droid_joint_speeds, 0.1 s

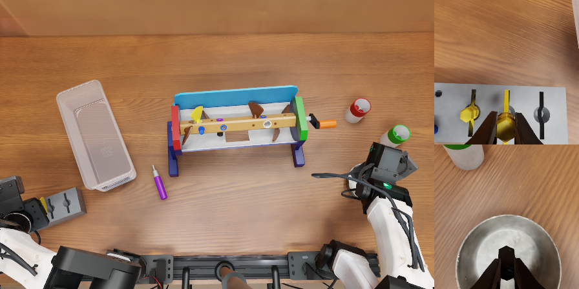R joints -19 64 29 -27 22 34, 218 -394 93, 31 -50 -81, -85 -53 0, 13. L joints 73 73 44 -38 27 46, 157 488 127, 53 19 -82, 34 -94 1, 13. Camera 29 40 917, 33 -1 -94, -2 -100 1

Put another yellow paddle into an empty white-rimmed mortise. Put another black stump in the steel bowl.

[0.00, 0.00, 0.00, -0.01, 0.00, 0.00, 0.94, 0.00, 0.00, 0.00, 0.00, 0.00, 0.00, 1.00]
